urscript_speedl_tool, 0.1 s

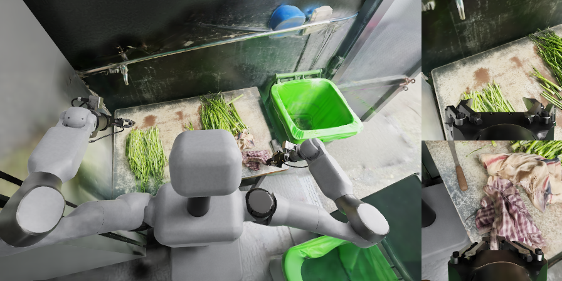R 302 1095 462, -49 86 12, 25 0 97, 11. L -396 813 554, 13 82 56, 98 -1 -21, 88. Camera 1149, 0 87 49, 100 0 0

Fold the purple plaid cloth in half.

speedl(in_tool([-0.027, -0.018, 0.026, 0.00, 0.00, 0.00]), a=5) # right
rq_move(255) # right
speedl(in_tool([0.000, 0.000, 0.000, 0.00, 0.00, 0.00]), a=5) # left
rq_move(0) # left
